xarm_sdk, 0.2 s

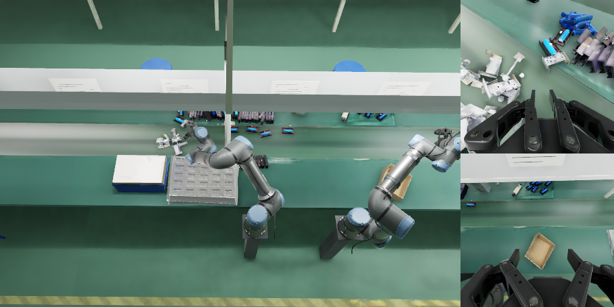R 307 -655 510, 46 1 -89, 0 -100 -1, 87. L 689 780 36, 48 40 -78, 64 -77 0, 28. Camera -759 472 2286, 50 0 -87, 1 -100 1
right.set_servo_cartesian([306.9, -654.6, 509.7, -179.1, -27.6, -0.5])
right.set_gripper_position(848)
left.set_servo_cartesian([688.5, 780.3, 35.5, 179.8, -38.3, 40.0])
left.set_gripper_position(277)

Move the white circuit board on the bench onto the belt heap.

right.set_servo_cartesian([306.8, -654.7, 509.9, -179.1, -27.7, -0.5])
left.set_servo_cartesian([700.0, 780.1, 26.5, 179.8, -38.5, 43.9])
left.set_gripper_position(215)
